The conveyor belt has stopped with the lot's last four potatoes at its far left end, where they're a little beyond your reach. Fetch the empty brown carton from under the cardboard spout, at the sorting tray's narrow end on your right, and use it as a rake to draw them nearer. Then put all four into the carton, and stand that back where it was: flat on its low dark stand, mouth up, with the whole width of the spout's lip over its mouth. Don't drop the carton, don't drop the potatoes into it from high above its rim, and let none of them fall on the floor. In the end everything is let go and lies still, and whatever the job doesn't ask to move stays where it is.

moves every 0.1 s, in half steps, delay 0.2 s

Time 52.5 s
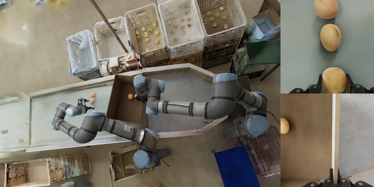C570 R411857322484596477598512483006 L275907324501597526600501492039

L502486501
L502472501
L510438501
L518406500
L537364500
L555334500
L584316501499502502490
L605304500
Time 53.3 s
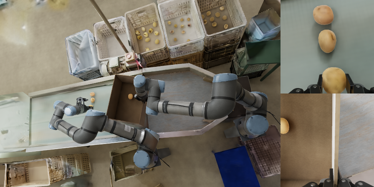C570 R411857322484596477598512483006 L278896324502597526600500492039

L622300499497502503490
L632298500
L638298499496502502490
L640300499
L643304499495502503490
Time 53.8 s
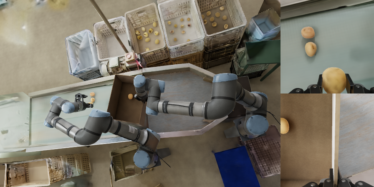C570 R411857322484596477598512483006 L295867325501597525600501491039

L648308500
L659330502493502505490
L669352502492504506490
L689390506489504507490
L703422508488506508490
